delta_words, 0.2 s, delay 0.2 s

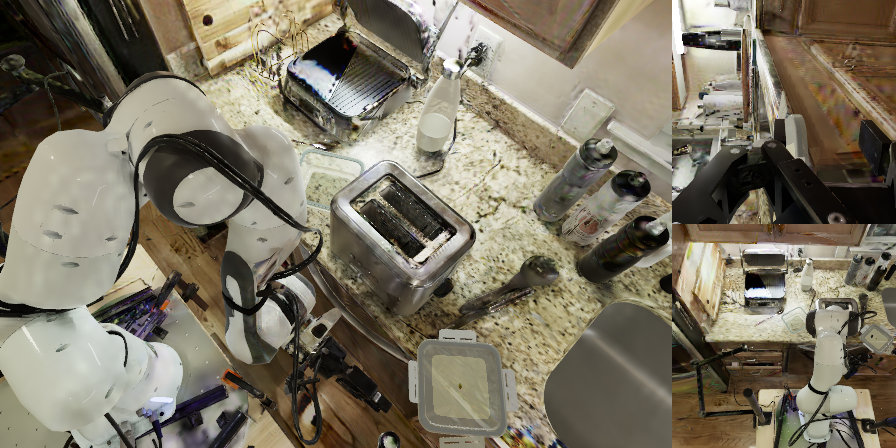R 89 863 64, 77 17 -62, -16 98 7, 56. Camera 872, 0 88 48, 100 0 0

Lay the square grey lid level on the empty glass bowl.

R right 58 down 2 near 15 tipnear 3 ccw 4 tipright 8 open 1
